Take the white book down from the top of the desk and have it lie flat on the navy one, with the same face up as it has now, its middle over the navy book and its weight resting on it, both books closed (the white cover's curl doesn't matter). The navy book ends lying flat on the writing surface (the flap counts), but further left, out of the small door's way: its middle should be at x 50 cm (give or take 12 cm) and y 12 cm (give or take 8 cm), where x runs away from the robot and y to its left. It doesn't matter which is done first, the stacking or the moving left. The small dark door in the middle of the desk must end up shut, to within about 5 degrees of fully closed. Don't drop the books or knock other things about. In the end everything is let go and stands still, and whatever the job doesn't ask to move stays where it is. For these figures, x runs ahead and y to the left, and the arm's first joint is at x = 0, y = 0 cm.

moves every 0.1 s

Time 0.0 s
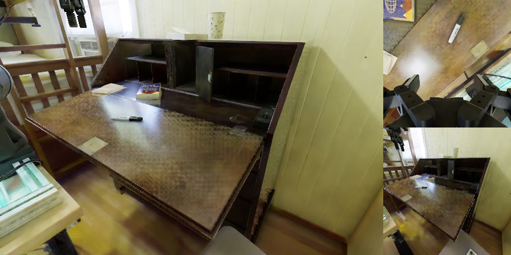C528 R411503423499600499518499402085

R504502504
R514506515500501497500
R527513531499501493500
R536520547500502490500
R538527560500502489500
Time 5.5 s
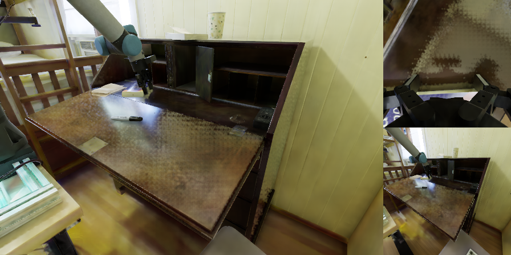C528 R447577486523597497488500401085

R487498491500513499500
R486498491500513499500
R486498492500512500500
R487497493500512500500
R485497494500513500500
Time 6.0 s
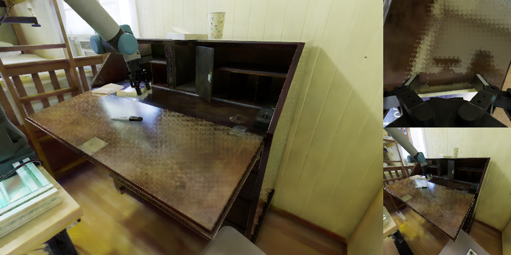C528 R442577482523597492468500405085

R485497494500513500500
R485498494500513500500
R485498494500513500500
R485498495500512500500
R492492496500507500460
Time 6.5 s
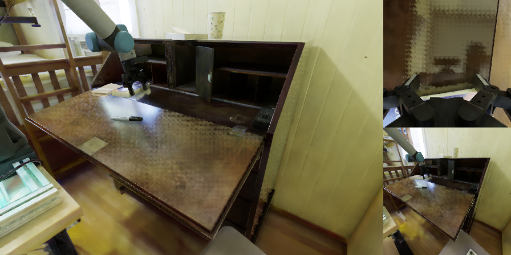C528 R436576480520597488450500413084

R498486497500502500460
R502482497500500500460
R503482498500500500460
R503482498500500499460
R503481498500500499460
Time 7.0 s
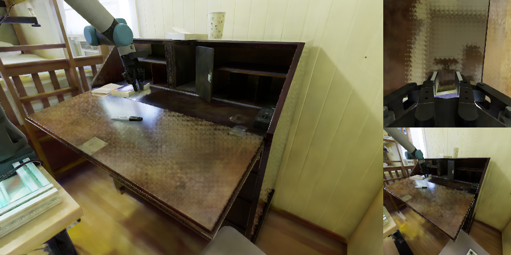C528 R437570479520597488449500414020

R503480497500500499473
R504481498500500500487
R503486499
R502492500
R500496499
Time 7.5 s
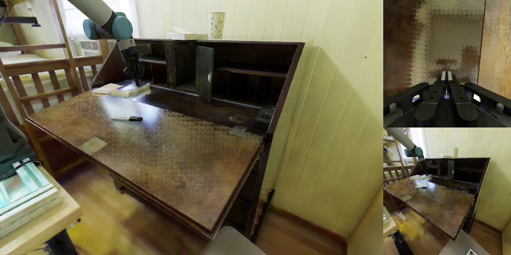C528 R438565479520597487450499414002

R500497499
R500497500
hold
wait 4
R501498500
R504494503501497500499
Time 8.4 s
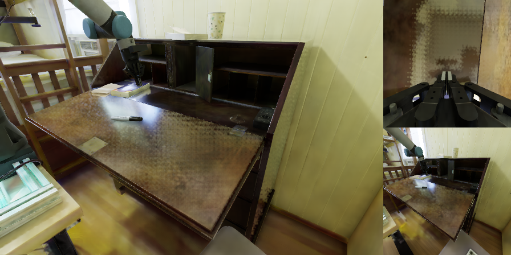C528 R438564479521597488450500414002

R509486508502493500499
R515477513503489499499
R520469516503486499499
R524462517503483498499
R527456519503480498499
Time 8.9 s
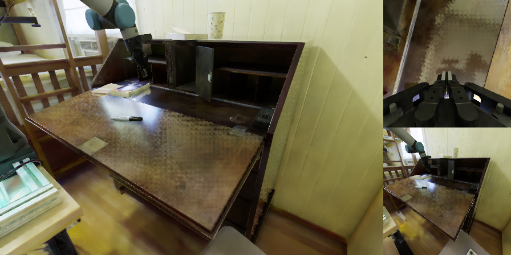C528 R446551485524597496468504405002

R529450519503478496499
R530445519503477495499
R531441517503476494499
R531437516503475493499
R529435513503475492499
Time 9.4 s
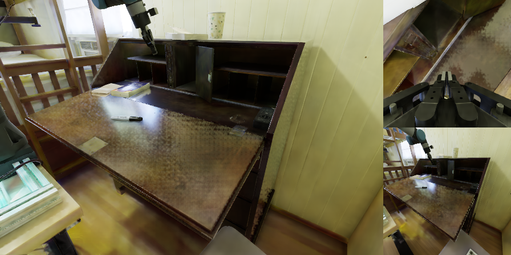C528 R460526492531594511506509401002

R527434511502475491499
R525435508501477490499
R523437506500478489499
R520441504500480490499
R517446502499481490499
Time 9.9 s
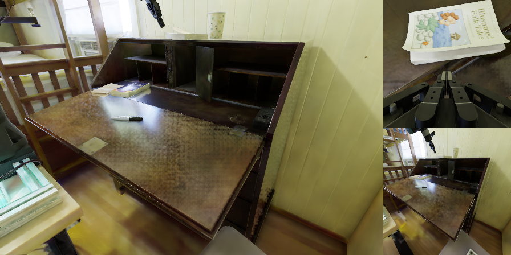C528 R470497495539589524542506409002

R514453501499484491499
R510461500499487492499
R507470500500491495499
R504481500500494497499
R503491500500497498499
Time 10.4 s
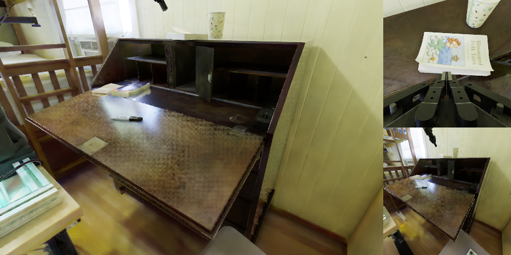C528 R474483495543585530557500417002

R501497500
hold
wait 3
R502503498501501501499
R508510493504501504499
R517518486508503508499
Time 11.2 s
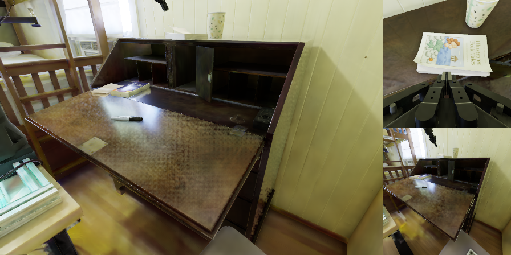C528 R476485494541585532556504417002

R524525478513503512499
R528528471517505514499
R529528465520505514499
R528526460522506514499
R526521457523506513499
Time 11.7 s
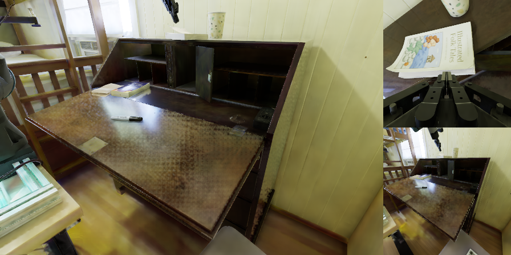C528 R488497479527580554546539420002

R523515457523506512499
R519508459522505510499
R514504463519505508499
R509501470515504506499
R505501481509503503499
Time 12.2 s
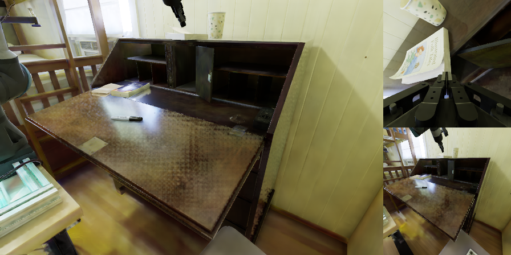C528 R495500462523563574533566433002

R502500492504501501499
R501501498
hold
hold
hold
R500504503507500504514
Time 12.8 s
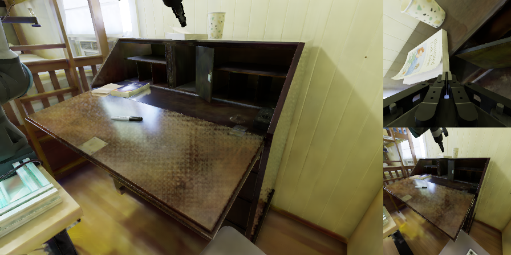C528 R495500461523561576532569435002

R500507507514501507511
R501510510519501510522
R501510510519501510511
R501511509519501510523
R500511509519501510513
